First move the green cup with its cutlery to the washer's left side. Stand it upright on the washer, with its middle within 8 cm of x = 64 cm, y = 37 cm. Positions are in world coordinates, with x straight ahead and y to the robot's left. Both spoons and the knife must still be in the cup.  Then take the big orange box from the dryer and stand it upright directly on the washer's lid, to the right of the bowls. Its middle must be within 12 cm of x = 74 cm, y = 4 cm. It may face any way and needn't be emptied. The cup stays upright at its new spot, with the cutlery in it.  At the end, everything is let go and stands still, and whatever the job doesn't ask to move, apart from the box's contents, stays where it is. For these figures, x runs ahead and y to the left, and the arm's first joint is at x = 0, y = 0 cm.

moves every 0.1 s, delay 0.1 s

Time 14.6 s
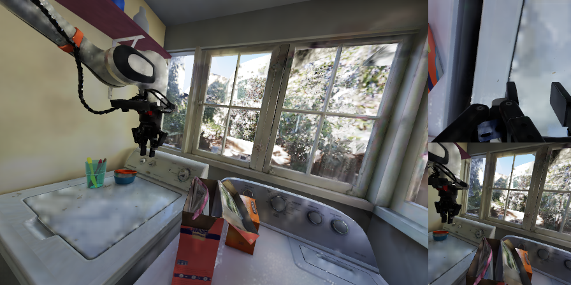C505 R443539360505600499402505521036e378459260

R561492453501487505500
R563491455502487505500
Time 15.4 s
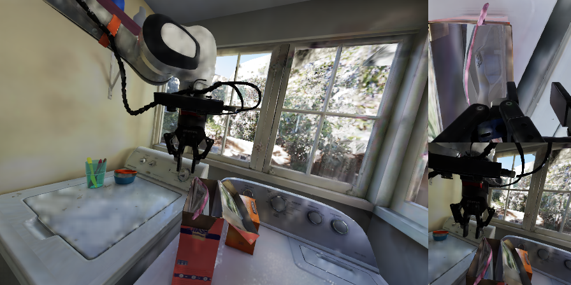C505 R485536332504600498400504501036e388461258

R509496501502495504500
R501495505502496504500
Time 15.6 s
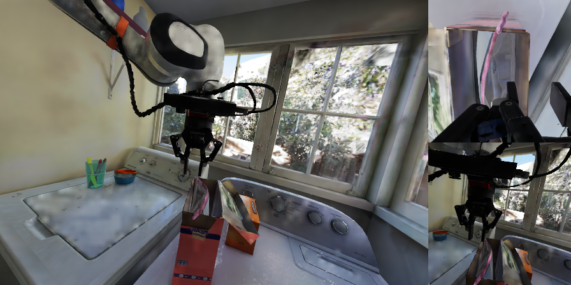C505 R489537330504600498400504498036e390463260

R497495506503497504500
R496496505503498504500
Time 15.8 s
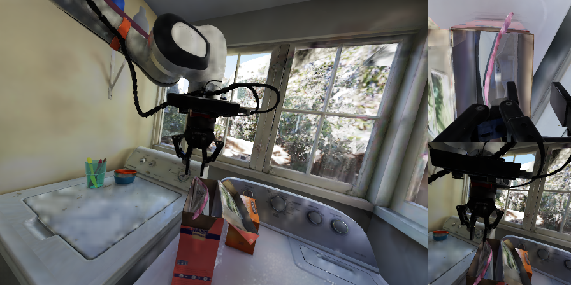C505 R490537330504600498400504498036e391463260

R496496505503498504500
R496497504503498504500
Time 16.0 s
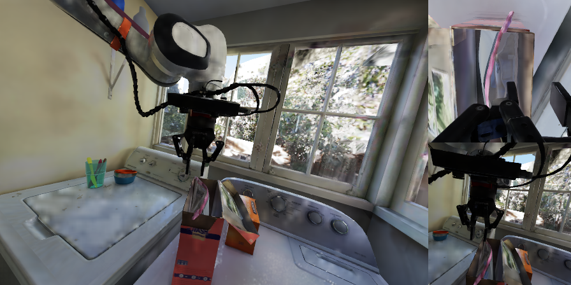C505 R490536330503600498400503497036e391463260

R497497503502498503500
R499498502
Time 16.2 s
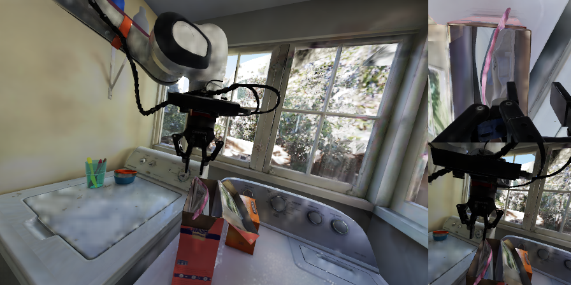C505 R489536331502600499400502497036e391463260

hold
hold
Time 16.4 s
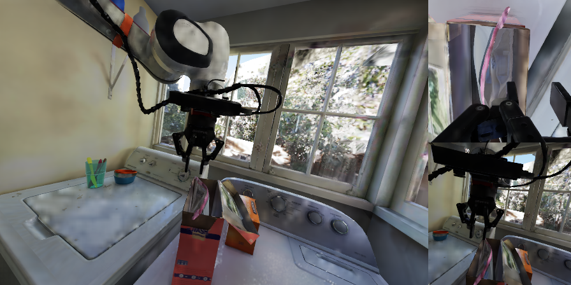C505 R489535331501600500400501496036e391463260

hold
hold
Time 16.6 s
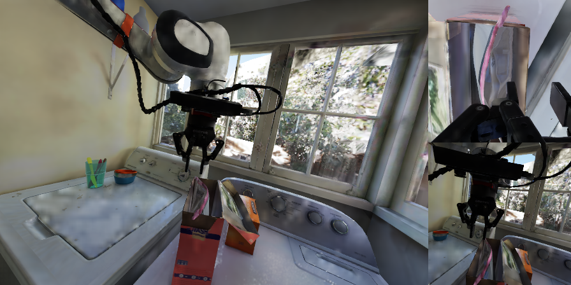C505 R489535331500600500400500495036e391463260

hold
hold
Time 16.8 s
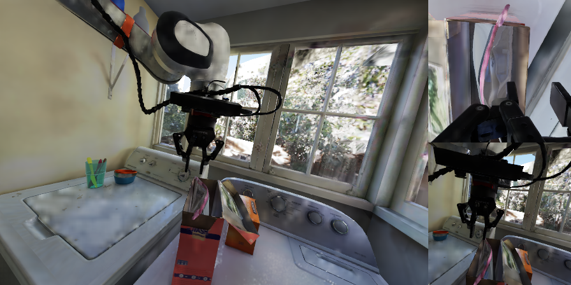C505 R489536331500600500400500495036e392463261

hold
R499503504
R499507508
R498517522
R499526534
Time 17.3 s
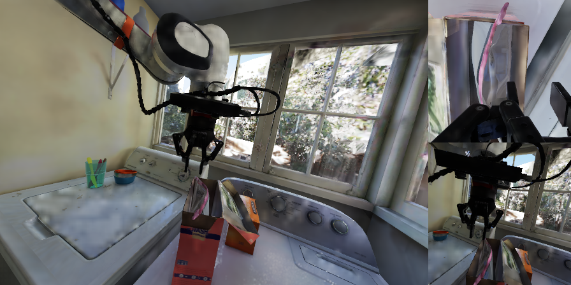C505 R488536332500600500400500495036e392464261

R500536541
R502542543
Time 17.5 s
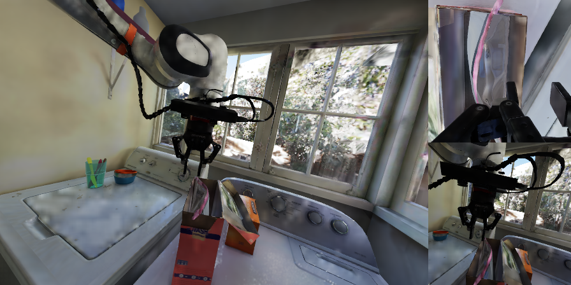C505 R487540336499600500400498494036e393465263

R504546533501502498500
R505546522501503498500
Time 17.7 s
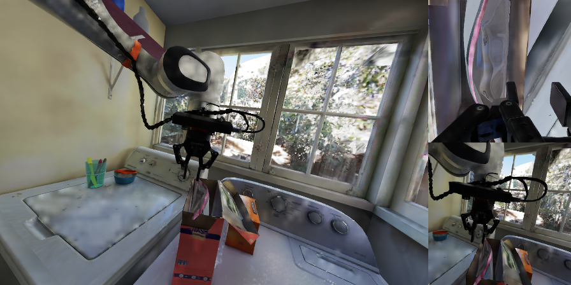C505 R487547342498600499400498493036e395467266

R505542512501503498500
R503539506501503498500
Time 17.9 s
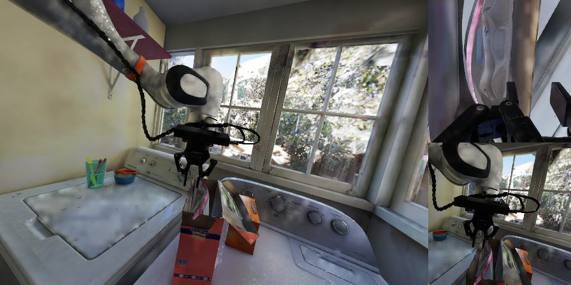C505 R487554345498600499400498493036e397470269

R501531503501503498500
R499523502501502498500
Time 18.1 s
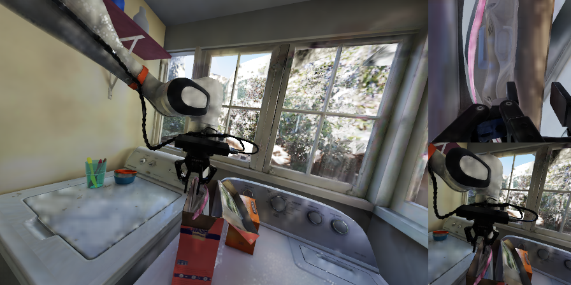C505 R488560346498600499400498494036e398471271

R498514502502502498500
R498508502502502497500
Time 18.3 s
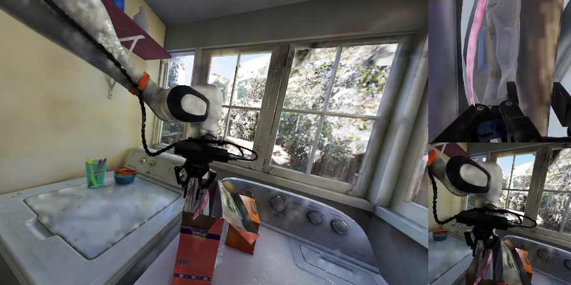C505 R488563346498600499400498494036e399472271

R498504501502502497465
R498503501501502498465
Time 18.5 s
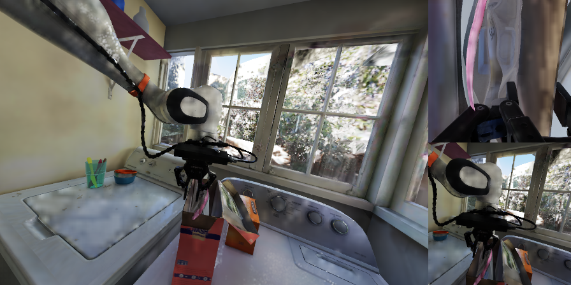C505 R488564346498600499400498494034e399472272

R497502501501502498468
R497501501501502498479
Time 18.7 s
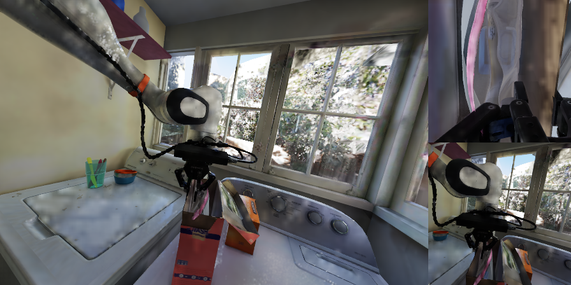C505 R489564346498600499400498494017e399472272

R497501501501502498489
R497501500
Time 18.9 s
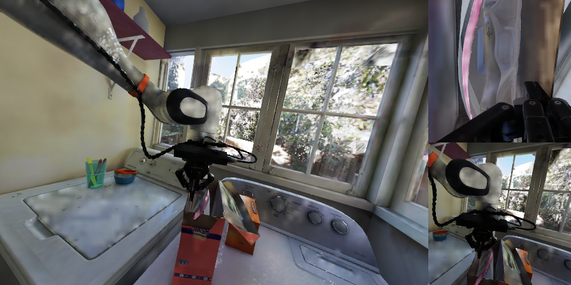C505 R488564346498600499400498494004e399472272

R498501500
hold
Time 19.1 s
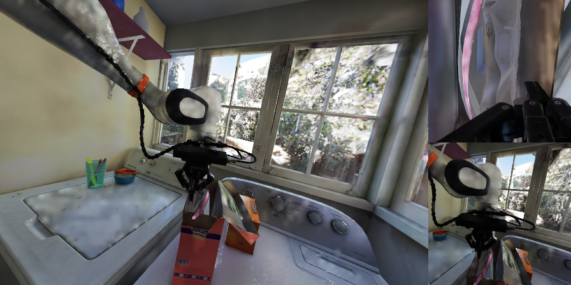C505 R488564346499600499400498495004e399472271

R499496499
R499491498
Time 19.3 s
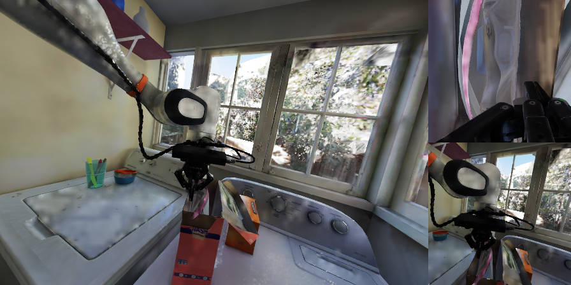C505 R488565347499600500400499495004e398471271

R499479498
R499468498
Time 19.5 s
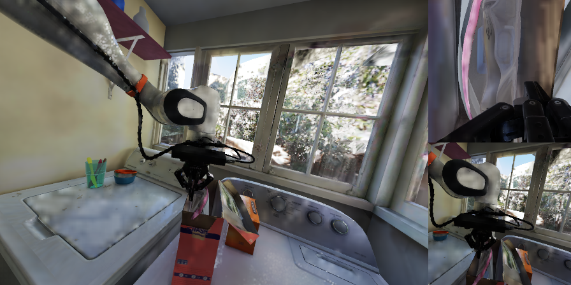C505 R488565347499600500400499496004e398471271

R499463498
R500461498
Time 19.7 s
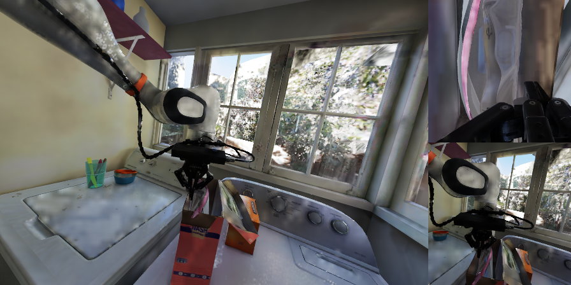C505 R488563347500600501400500496004e398471271

R500467497
R501475497
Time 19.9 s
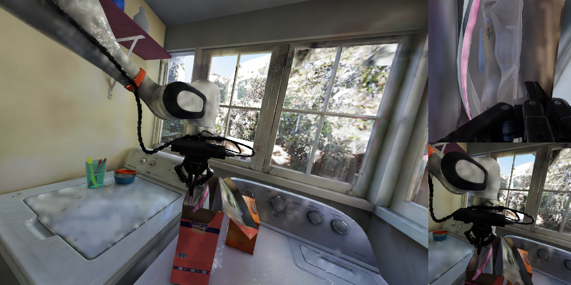C505 R487560347500600501400500496004e397470270

R502481497
R502484497
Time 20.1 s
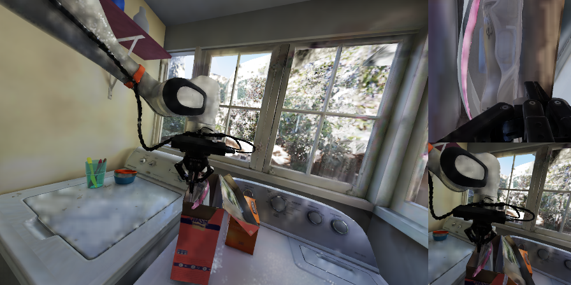C505 R487558347500600502400500496004e397470269

R502484497
R502486498
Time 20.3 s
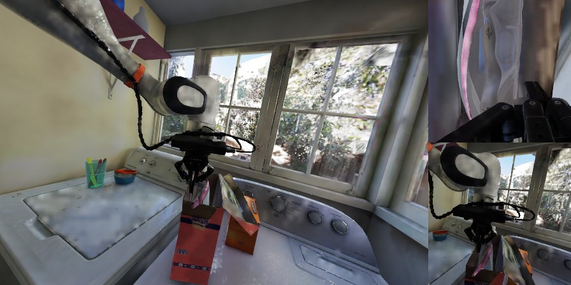C505 R487557347500600501400500496004e397469269

R502490499
R501495499
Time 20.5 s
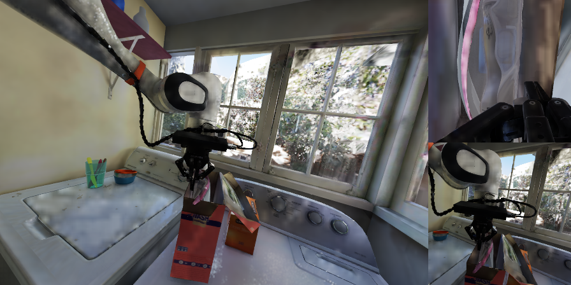C505 R488555347499600501400499496004e397469269

hold
R501501498
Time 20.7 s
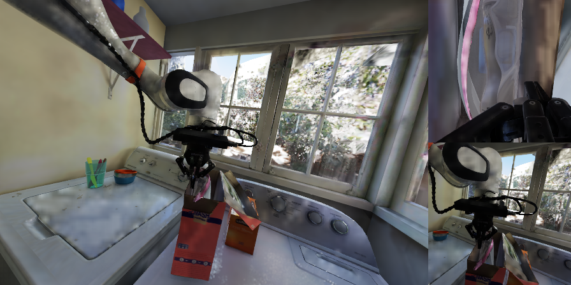C505 R488554347499600501400499496004e397469269

R501502498
R501502499
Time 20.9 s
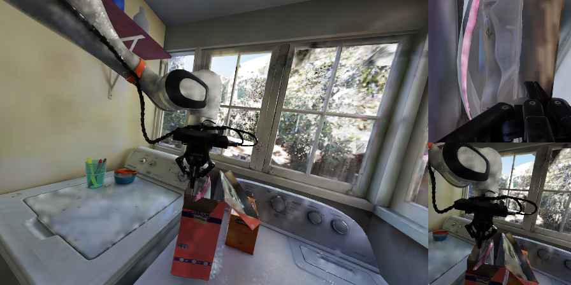C505 R488554346499600500400499496004e397469269

hold
hold
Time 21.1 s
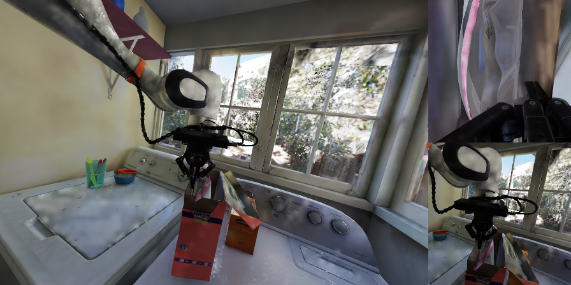C505 R488554346500600500400500496004e397469269

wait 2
R496502504
R492502507
R480501518500502500496
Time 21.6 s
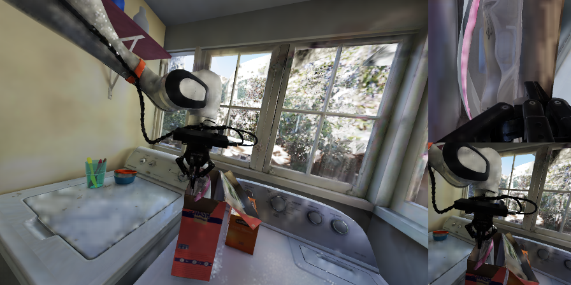C505 R487554347500600500400500496004e396469270

R469501526500503500496
R457501536500504500496
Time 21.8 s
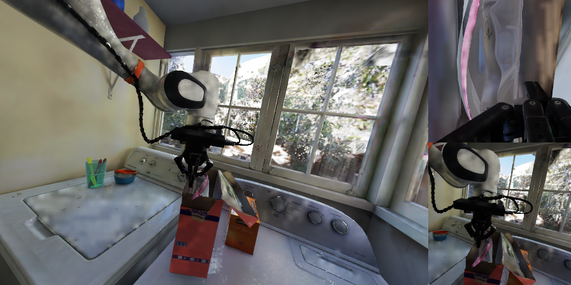C505 R485554349500600500400500497004e396469270

R449500541500504500496
R445500543501505500496
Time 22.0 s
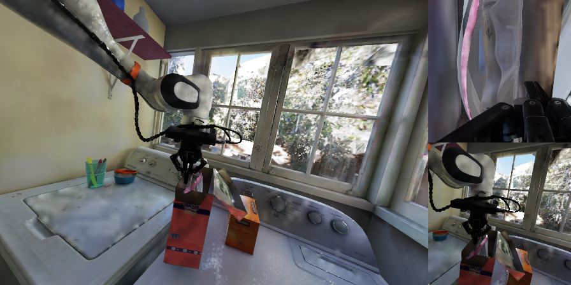C505 R479554355500600499400500499004e394469272

R444499543501505500496
R445498541501505500496
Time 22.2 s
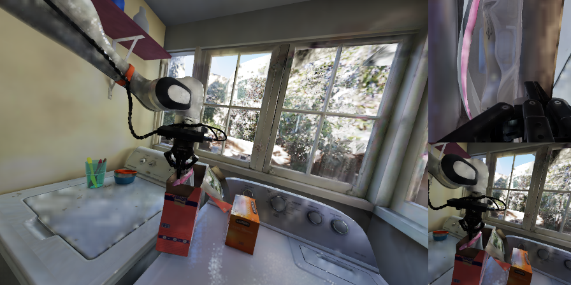C505 R470554363500600499400500501004e392470274

R446498541501506499496
R447497541501506499496
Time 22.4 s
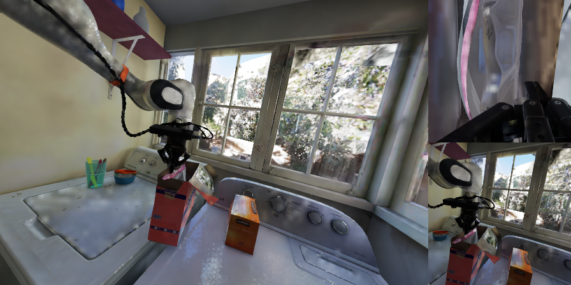C505 R461555370499600499400499503004e390470275

R448497542501506499496
R450497544501505499496
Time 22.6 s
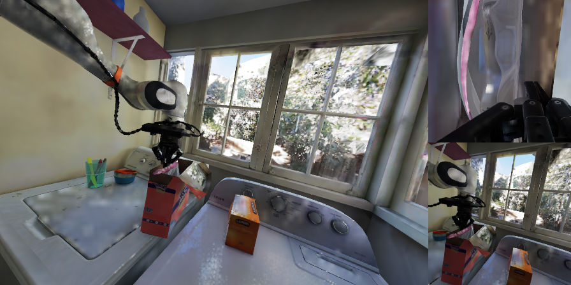C505 R452555376500600499400500506004e387470277

R451497546501505500496
R452499548501505500496
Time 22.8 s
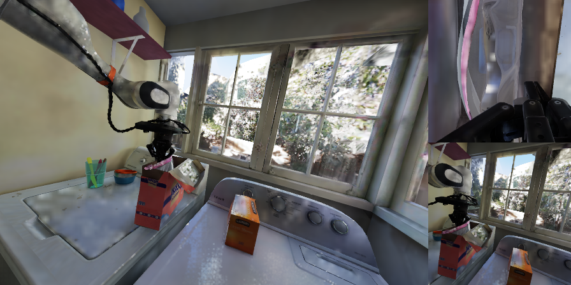C505 R443554382500600500400500509004e385470278

R453500549500506500496
R453501550499506500496
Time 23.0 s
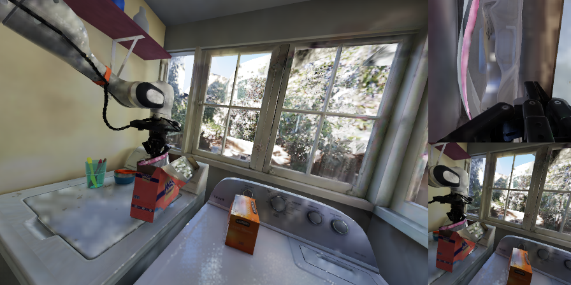C505 R435553389500600501401500511004e383471281

R453501550499505500496
R459503546499505500496
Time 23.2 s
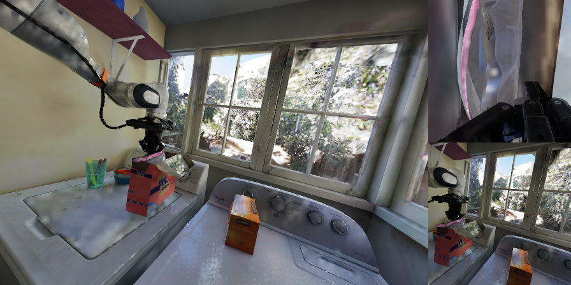C505 R426553395500600500401500514004e382473284

R466504541500505500496
R476510533500504500496
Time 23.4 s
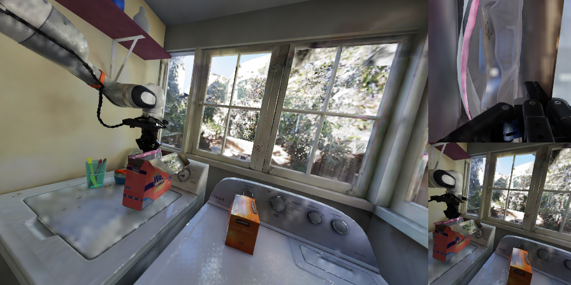C505 R419554402501600500401500516004e380476288

R483515526
R491520518
